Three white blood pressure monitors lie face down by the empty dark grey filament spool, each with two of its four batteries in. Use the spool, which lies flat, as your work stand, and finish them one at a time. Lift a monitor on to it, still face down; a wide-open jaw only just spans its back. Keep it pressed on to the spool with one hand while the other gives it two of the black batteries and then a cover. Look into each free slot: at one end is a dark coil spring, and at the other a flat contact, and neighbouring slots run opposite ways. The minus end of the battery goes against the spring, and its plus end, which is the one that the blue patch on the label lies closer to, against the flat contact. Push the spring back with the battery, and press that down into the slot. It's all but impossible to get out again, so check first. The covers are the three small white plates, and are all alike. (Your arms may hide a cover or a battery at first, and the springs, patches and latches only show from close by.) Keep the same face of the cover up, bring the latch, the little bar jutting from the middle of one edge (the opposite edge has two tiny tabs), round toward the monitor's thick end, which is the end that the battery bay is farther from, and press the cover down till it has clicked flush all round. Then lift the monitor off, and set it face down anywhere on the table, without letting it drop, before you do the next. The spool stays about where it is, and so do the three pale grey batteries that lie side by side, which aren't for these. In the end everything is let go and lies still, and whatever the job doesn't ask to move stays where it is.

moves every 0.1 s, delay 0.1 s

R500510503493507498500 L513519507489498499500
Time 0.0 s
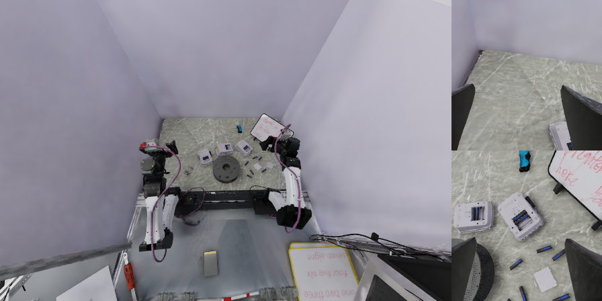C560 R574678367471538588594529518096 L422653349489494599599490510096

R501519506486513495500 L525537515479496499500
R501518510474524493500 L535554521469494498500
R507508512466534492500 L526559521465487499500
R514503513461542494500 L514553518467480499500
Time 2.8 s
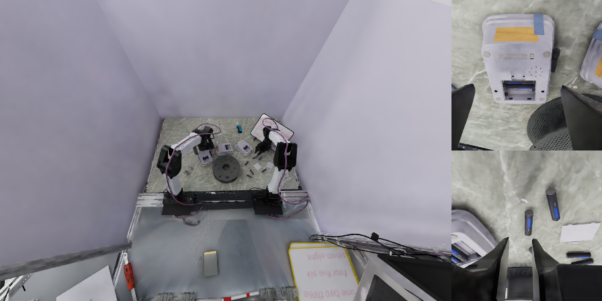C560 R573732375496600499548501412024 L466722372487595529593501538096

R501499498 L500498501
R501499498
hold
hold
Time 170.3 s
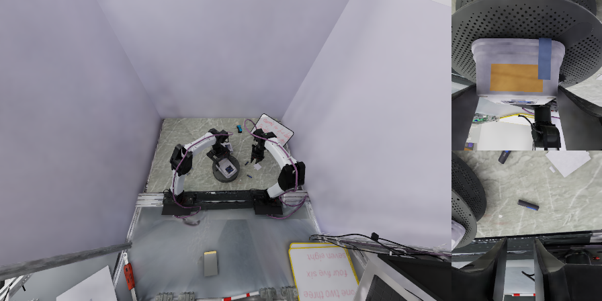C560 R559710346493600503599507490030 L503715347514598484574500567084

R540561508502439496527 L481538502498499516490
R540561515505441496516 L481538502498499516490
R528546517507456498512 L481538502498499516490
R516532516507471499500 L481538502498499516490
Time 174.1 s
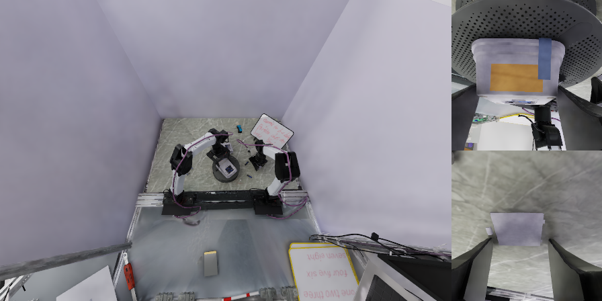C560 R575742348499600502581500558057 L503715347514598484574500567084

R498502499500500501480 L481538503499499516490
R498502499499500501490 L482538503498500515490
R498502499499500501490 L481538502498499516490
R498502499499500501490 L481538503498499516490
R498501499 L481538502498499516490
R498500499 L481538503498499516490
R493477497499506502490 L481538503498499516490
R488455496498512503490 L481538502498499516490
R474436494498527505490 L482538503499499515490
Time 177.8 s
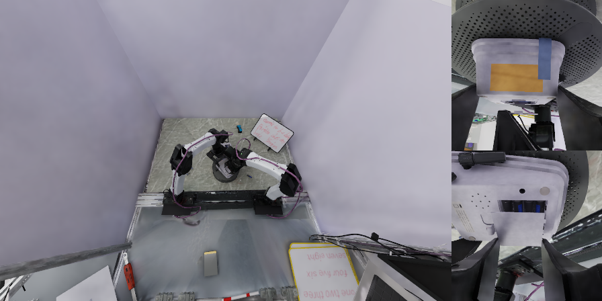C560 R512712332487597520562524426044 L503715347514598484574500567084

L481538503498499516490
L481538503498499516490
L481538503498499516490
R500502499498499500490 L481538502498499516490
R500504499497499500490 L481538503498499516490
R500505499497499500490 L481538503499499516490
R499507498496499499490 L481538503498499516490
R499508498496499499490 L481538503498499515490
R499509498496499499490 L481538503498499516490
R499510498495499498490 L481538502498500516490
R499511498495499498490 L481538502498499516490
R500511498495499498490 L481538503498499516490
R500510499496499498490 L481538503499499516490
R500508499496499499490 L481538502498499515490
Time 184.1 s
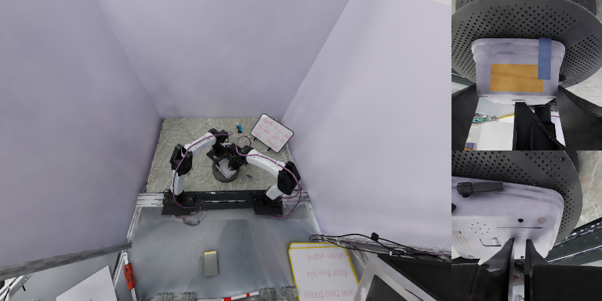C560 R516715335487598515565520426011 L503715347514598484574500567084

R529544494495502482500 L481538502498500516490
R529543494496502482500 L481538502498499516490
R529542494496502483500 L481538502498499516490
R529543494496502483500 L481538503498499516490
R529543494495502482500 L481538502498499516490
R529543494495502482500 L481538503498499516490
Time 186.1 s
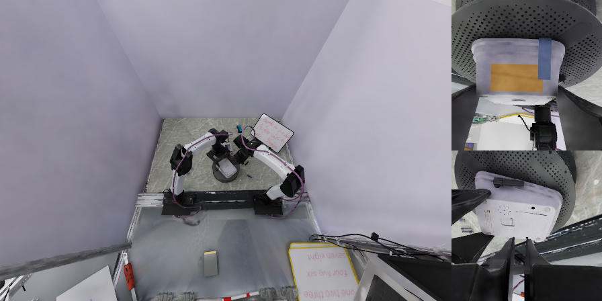C560 R523701341483596520575526439011 L503715347514598484574500567084

R527513522503448487500 L507471499500499494490
R526511524505447489500 L506472498499499494490
R522509525507446491500 L505475496499499495490
R519509526508447492500 L504475496498499495490
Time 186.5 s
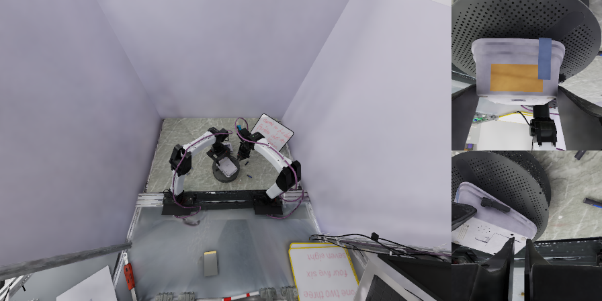C560 R531702349485597518596519478011 L503712348515598485574498567084

R512509528509447494500 L484477497499501495490
R506510530509447496500 L463479498499503496490
R498511533510447498509 L443482498498505497490
R491512536511447500509 L432487498498506498490
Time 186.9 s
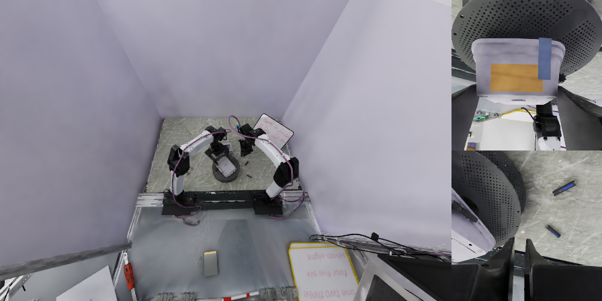C560 R537703356482597518596513525012 L498709348516598486575497566084

R481514537511447502523 L431493496497508499490
R474515538511448504517 L432497493497510500490
R463516538511448505527 L432497493497511501490
R456517537511449507516 L431497493497511501490
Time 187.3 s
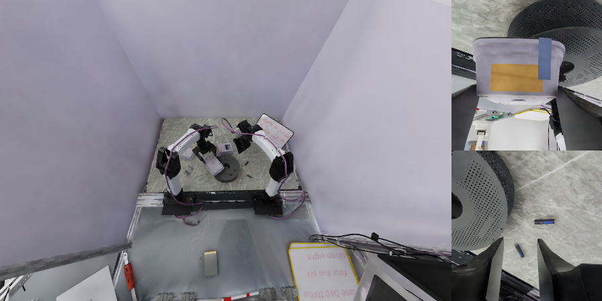C560 R534705366473595516573510567037 L477707349517597485577497563084

R449517534510449508526 L430497493498512501490
R445518531509448509516 L429498491497512502490
R442518528507447511526 L429498490497512502490
R444520524505447511516 L429499490496513502490
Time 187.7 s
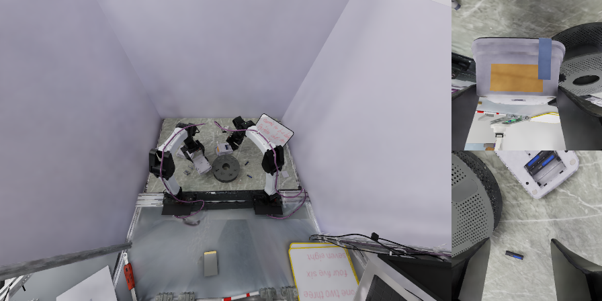C560 R522708379461591511536504593067 L456708350515598485581497558084

R447521519502448510527 L429499489496513501490
R449522514499448510516 L430500489495513501490
R462523501497461507512 L430500488494513501490
R478527485493474504500 L431500487494514501490
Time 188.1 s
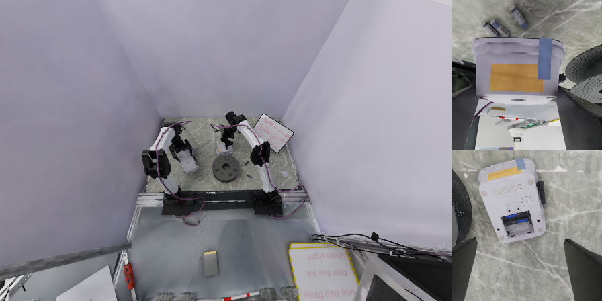C560 R506710393450586501491494599095 L435708351512598486585497553084

R495526469489486499500 L431501489493514500490
R496514476492492500500 L431501492493514500490
R492503485496495503500 L430501495494513500490
R490497488497496504500 L430501495494513500490
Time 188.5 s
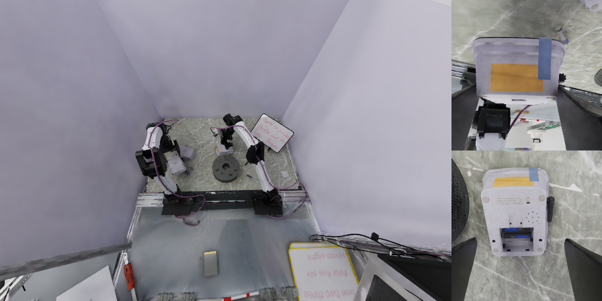C560 R506719390453587488476501597095 L414709350510598485589498546084

R489494490498497504500 L452511493494511500490
R489493491499497504500 L473523491493509500490
R490494491499498504500 L492533491493507499490
R491494491499498503500 L499540492493504498490
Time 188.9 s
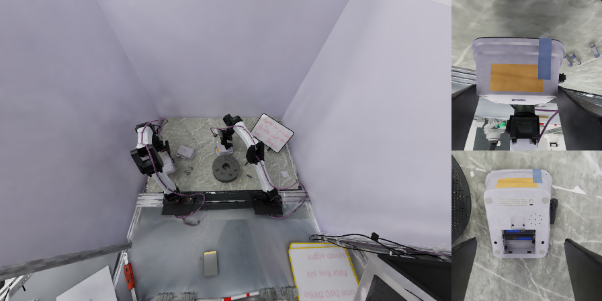C560 R505719389452587486475502597095 L398712350508599485592499539084

R493495494 L500543495494502499490
R495498498 L499544498496501499490
R499502501 L498536500499501501490
R501503502 L497528502502501502490
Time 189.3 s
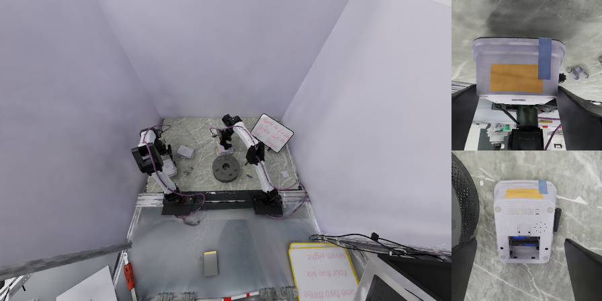C560 R503717387450585484473502596095 L399724350509598483593498537084

R501503502 L498520500500501501490
R501503502 L499516498497501500490
R502503502 L500512495494500499490
R502503501 L502512492492500498490
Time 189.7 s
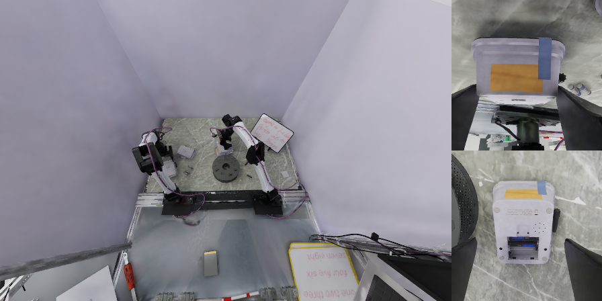C560 R503717387450585485473501596095 L398729351507599487593498537084

R502503501 L503513489490500497490
R501503500 L503512489490500497490
R501503500 L503509489492500498490
R501502500 L503507490493500498490
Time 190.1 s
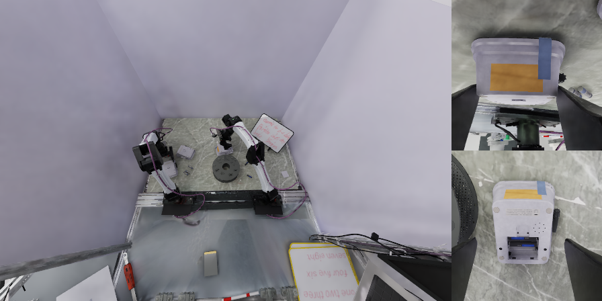C560 R502717387450585485473501596095 L398731351508599485593498537084

R501502500 L502506490493500498490
R501502500 L503506490493500498490
R501502500 L502506490493500498490
R501502500 L503506490493500498490
R501502500 L502506490493500498490
R501502500 L502504492494500499490
R501502500 L502503493495500499490
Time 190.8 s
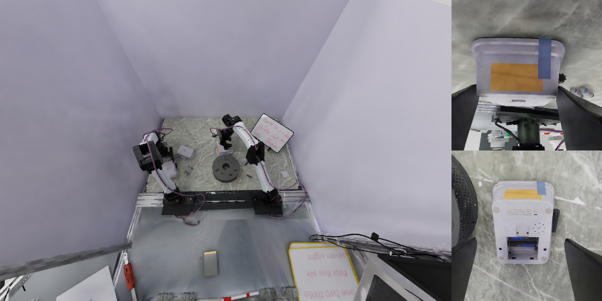C560 R502717387450585485473501596095 L398732350508598482593499537084

R501502500 L502503495496500499490
R501502499 L502503495497500499490
R501503499 L501502497
R501504499 L501502498
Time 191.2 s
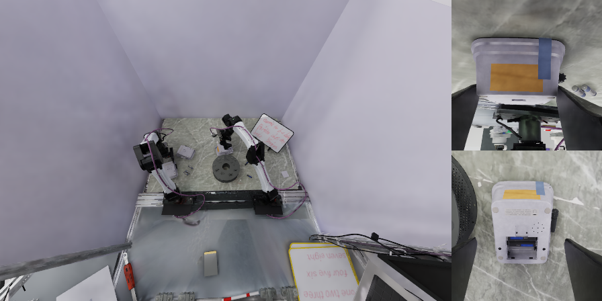C560 R502717387449585485473500596095 L398732349508598479593500536084

R501503499 L501502498
R501503499 L501502498
R501503500 L501502498
L501502498
L501502498
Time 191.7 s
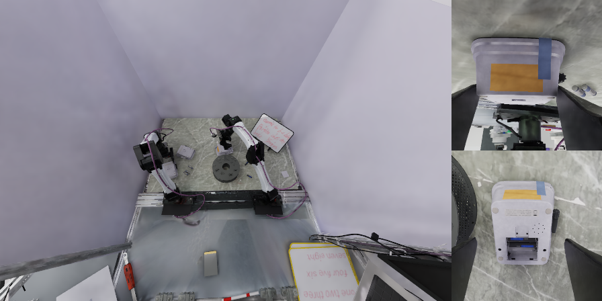C560 R502718387450585485473501596095 L398732349508598479593500536084

L501502498
L501502498
L501502498
L501502498
L501502498
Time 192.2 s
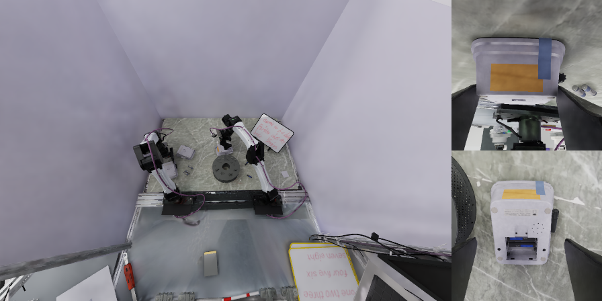C560 R502718388450585485473501596095 L398732349508598479593500536084

L501502498
L501502498
L501501499499500499514
L500499500499500499513
R489508497 L500496500499500499513
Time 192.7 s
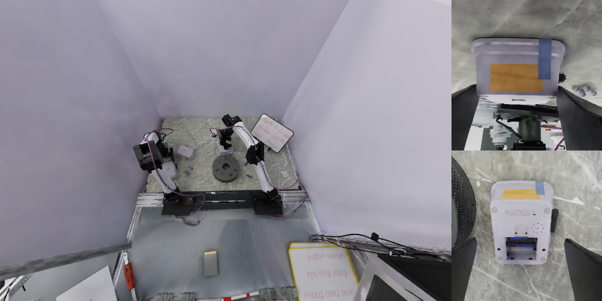C560 R502718388450585485473501596095 L399733349508597478593500536089

R479517494 L499490503
R481525494 L497482508505500502500
R484531494 L496477511506500502500
R491529499 L494467513507499503500
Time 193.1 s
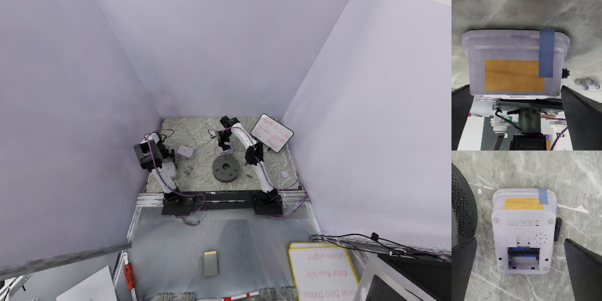C560 R499722385451586483472503596095 L400733346511595472593500536096

R496521505502502502500 L494459514508500503500
R497511508504502503500 L495454512508500503500
R499508505503502502500 L496453510508500503500
R499502504502502502500 L497455508508500503500
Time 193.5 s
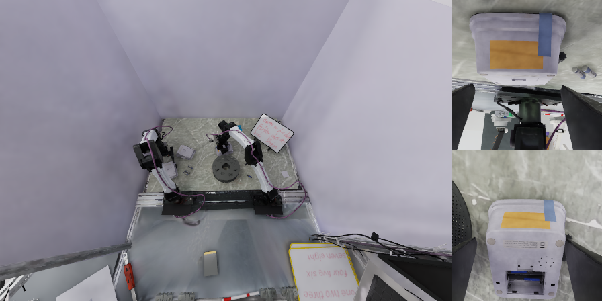C560 R497732385451586482472504596096 L399725347512595471593500536096

R500496503502502502500 L497464507508500503500
R500494502 L498468507508500503500
R500494502 L498471507508500503500
R501493502 L497471509509499503500
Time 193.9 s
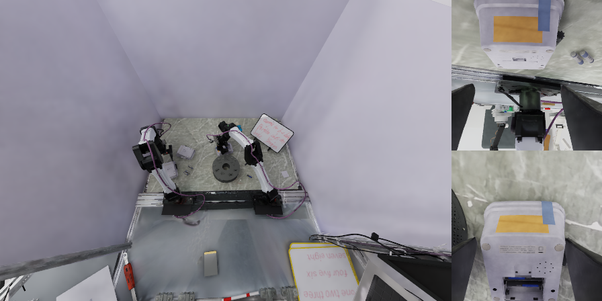C560 R497733385451586483472504596096 L399719347512595470593500536096

R501493502 L496472510510499504500
R501493502 L497473509510499504500
R501493502 L497473509510500504500
R501493502 L497473509510500504500
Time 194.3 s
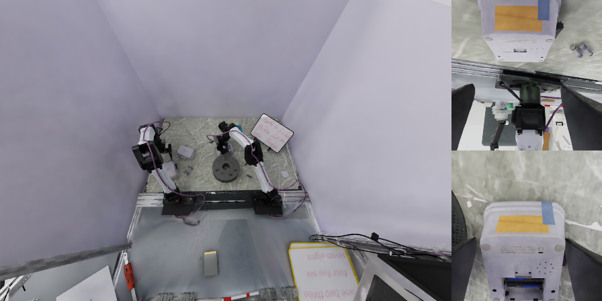C560 R497733385451585483473503596096 L399716347512595470593500536096

R501494502 L496475510510499504500
R500494501 L497478509510499504500
R500495502 L497481509510500504500
R500496501 L497483508510500504500
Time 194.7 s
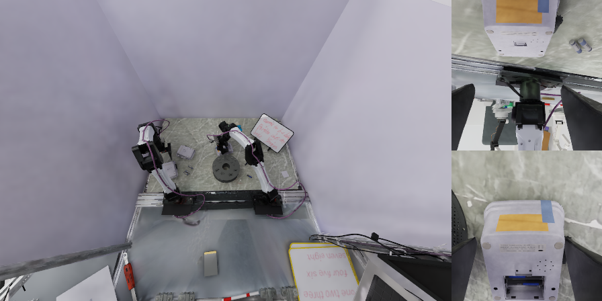C560 R497732385450585484474502596096 L399713347512595470593500536096

L497483509510499504500
L497484510510499504500
L497485509510500504500
L498490507507500502500
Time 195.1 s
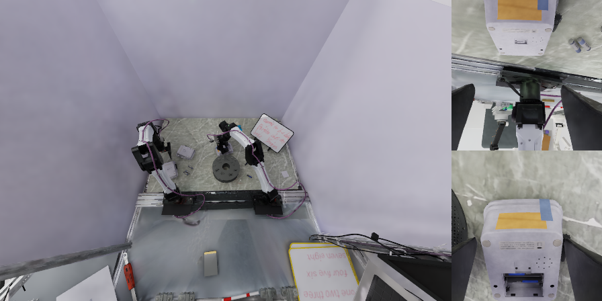C560 R498731385450585485474502597096 L399710348510596474593500536096

L499497504503500501500
L499503504
L499505503
L499505502
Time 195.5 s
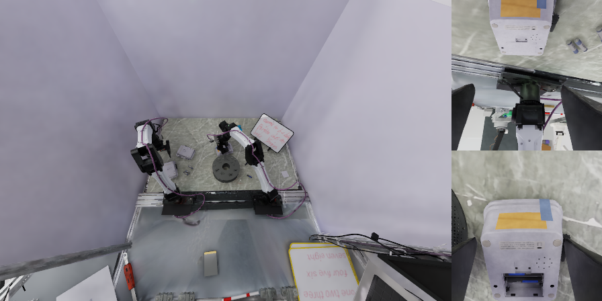C560 R498731385450585485474502597096 L399708349508597478593500536096

L499505502
L499505502
L500504501
L500504501
L500502500
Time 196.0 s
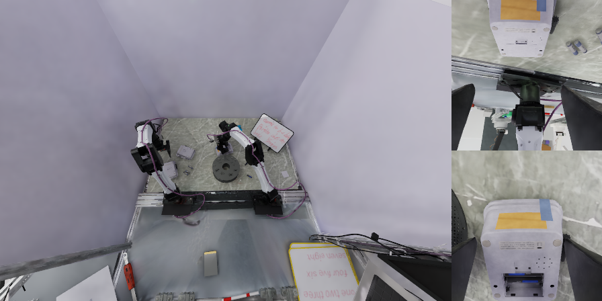C560 R498731385450585485474502597096 L398708349508597478593500536096

hold
hold
hold
R499500500500500500460
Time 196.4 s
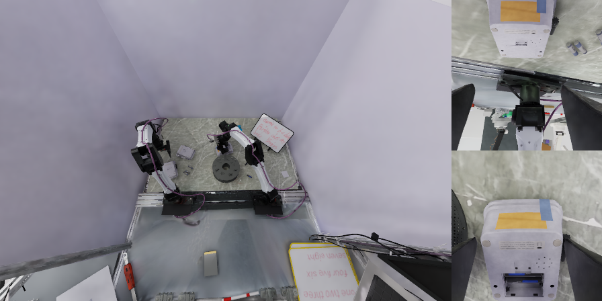C560 R498731385450585485474502597096 L398709349509597478593500536096

R499500500500500500460
R497491502501500502460
R494481503503499503460
R494465503504499505460
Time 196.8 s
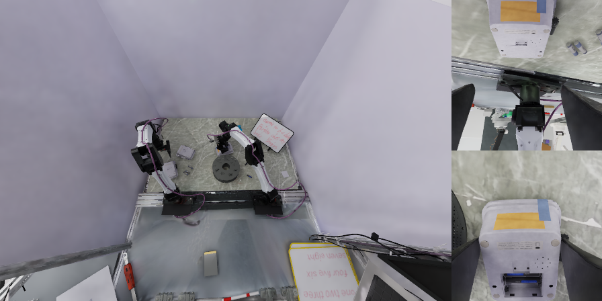C560 R497731385450585485474502596086 L398709349509597478593500536096

R494450503505499506490
R495437502506499506490
R496430500507499507490
R498427498507499507490
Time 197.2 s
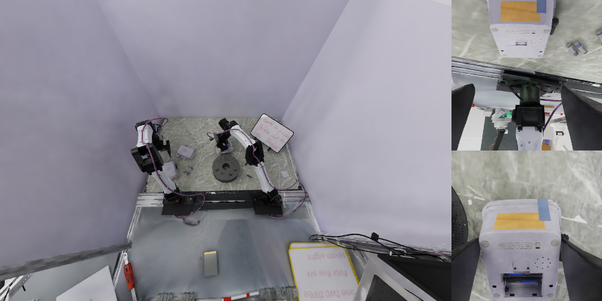C560 R496723387448584488474497596086 L398709349509597478593500536096

R499429495506499507490
R502448479502514504490
R503469475499515503490
R506491458495530500490
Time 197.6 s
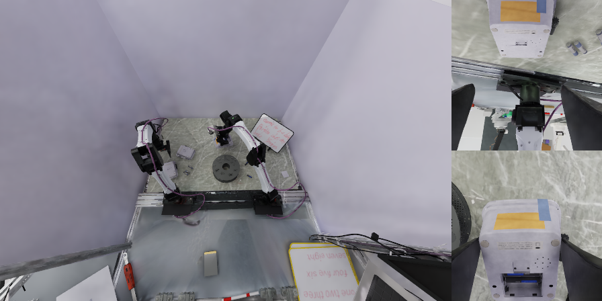C560 R497705386443582495477490597086 L398709349509597478593500536096

R499491461498541501490
R493495461501551501490
R492492459502558503490
R491491465504562504490
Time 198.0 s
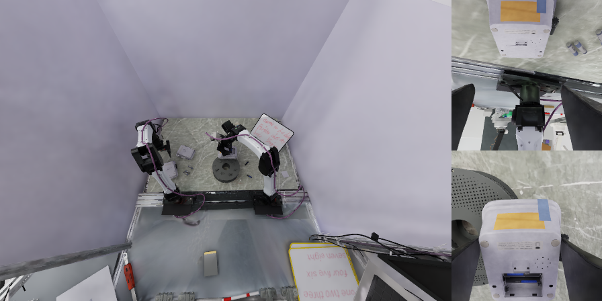C560 R503707365449586504509501600086 L398709349509597478593500536096

R495495467503565505490
R497499466502567505490
R499508481503551506490
R499515496505536506490
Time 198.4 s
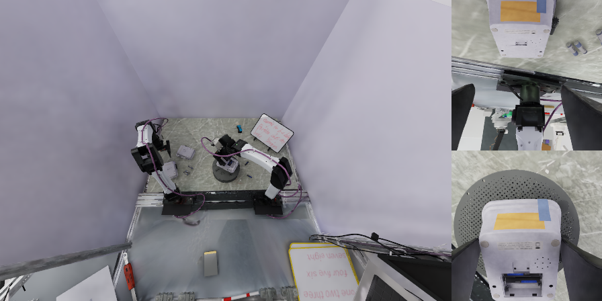C560 R503707347459588526556502583086 L398709349509597478593500536096

R498515512506522505490
R496511520507515503490
R492505519507509503490
R491505518506507502490
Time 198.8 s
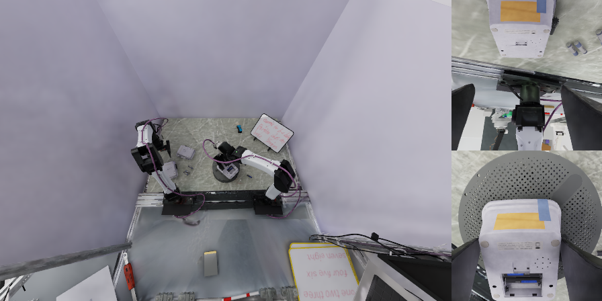C560 R505711344464587533571503570086 L398709349509597478593500536096

R494508515504506500490
R495510514503505499490
R496512513503505498490
R496514513503504497490
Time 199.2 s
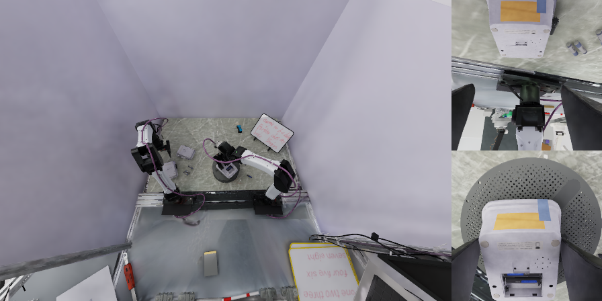C560 R504711344463587534572504569086 L398709349509597478593500536096

R496512513503504498490
R496510513504504498490
R496509513504504499490
R496508513504504499490
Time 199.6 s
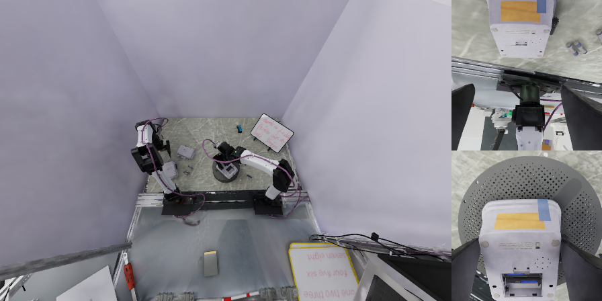C560 R504713345464587534573503569086 L398709349509597478593500536096

R495508513504504499490
R496508513504504499490
R496507511503504499490
R497503508503503500490
R499502505
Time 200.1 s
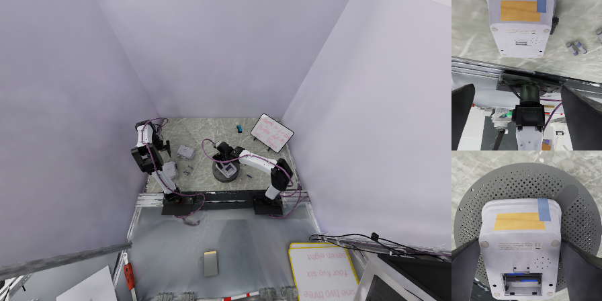C560 R503714347465587536574502567086 L398709349509597478593500536096

R499502504
R500502502
R501502501
R501502500
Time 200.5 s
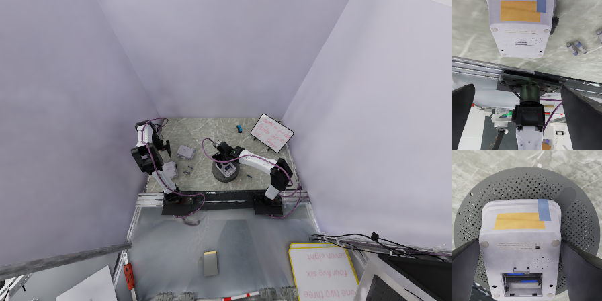C560 R502714348465586538575501566086 L398709349509597478593500536096

R502502499
R502502499
R502502499
R502502499
R502502499
R502502499
R502502499
R502502499
R502502499
R502502499
R502502499
R502502500
R501500500
R500499500
R499499499499500499514
R500499500499500499511
R500499500499500499510
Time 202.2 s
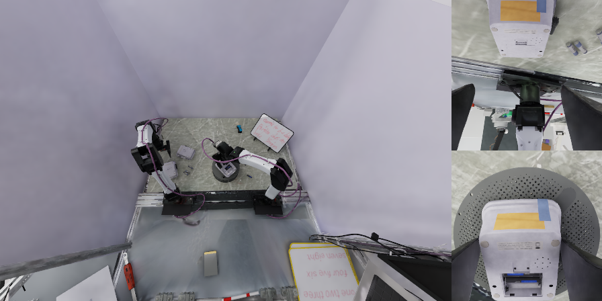C560 R503715348466586539575500566090 L398709349509597478593500536096

R498497498
R497494497
R497494497
R498494497
R497491497
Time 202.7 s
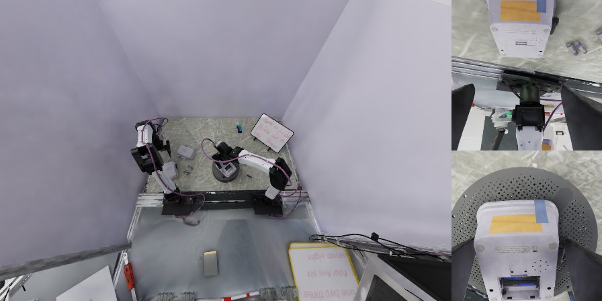C560 R503715349468586539576499565096 L398709349509597478593500536096

R497487498
R496483498
R497480498
R498474496 L523497500502497500500
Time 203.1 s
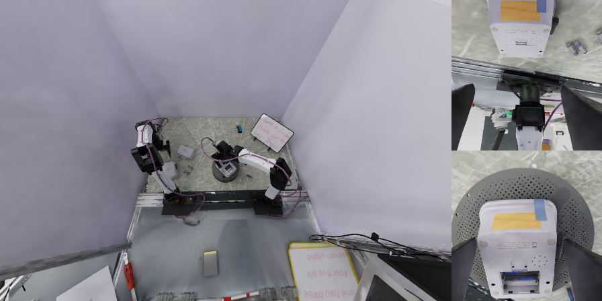C560 R503712349468586539576499565096 L398709349509597478593500536096

R498467496 L546493500503495501500
R505452497498502501500 L566489500505493502500
R512440498497505500500 L575485504509491503500
R539453502492519496500 L574485506510488503500
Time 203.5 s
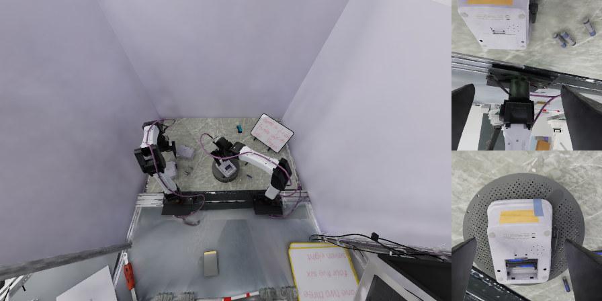C560 R502702350467586540576499565096 L411707348508597477594501535096

R565474506486533493500 L572488506509485502500
R588498509480544490500 L572490507508484502500
R595506508477549490500 L573491507507484502500
R588514506477552494492 L574490507507484502500
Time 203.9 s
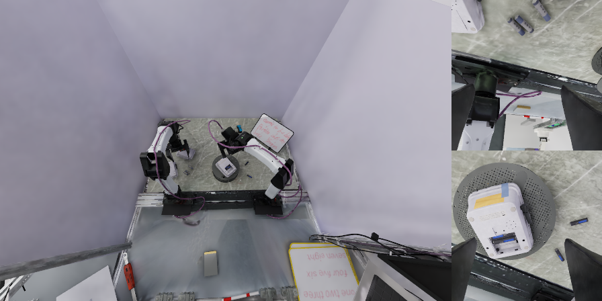C560 R521692355485592537593501536096 L437703348505599485592501540096

R579523504477553497492 L574490507508483502500
R564546501476551499471 L574489509509483502500
R551564497476549502477 L575488513511482502500
R537578493477546505462 L576490514510482502500
